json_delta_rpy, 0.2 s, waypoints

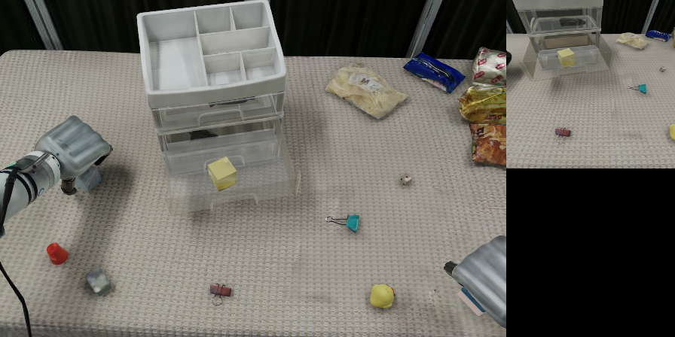R 250 -315 65, 1 0 -100, 79 62 0, 39, tips -24 99 116, -41 132 138, -36 84 80, -50 86 65, -64 81 48. L 454 314 24, 6 12 -99, 90 -44 0, 58, tips -1 89 129, 15 136 148, 18 85 84, 34 85 74, 52 85 66. Camera 2 -1 712, 57 2 -82, 5 -100 1

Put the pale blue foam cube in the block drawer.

{"right": {"position": {"x": 3.3, "y": 6.8, "z": 2.4}, "rotation": {"roll": 0.4, "pitch": 0.1, "yaw": 0.5}, "grip": 0.29}, "left": {"position": {"x": -0.3, "y": 0.1, "z": -0.3}, "grip": 0.23, "thumb": {"thumb_x": -1.5, "thumb_y": 4.9, "thumb_z": -7.0}, "index": {"index_x": 0.5, "index_y": -9.6, "index_z": -1.7}}}
